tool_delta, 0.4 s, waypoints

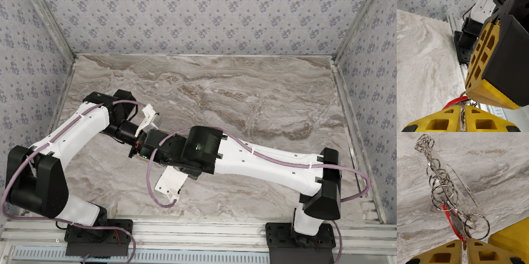R -64 693 315, -21 88 42, -88 -36 30, 3. L -90 694 335, 89 30 -34, -23 -36 -90, 1. Camera 925, -1 87 50, 100 1 0

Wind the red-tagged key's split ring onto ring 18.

R504499499501526507497 L502502496501502502499
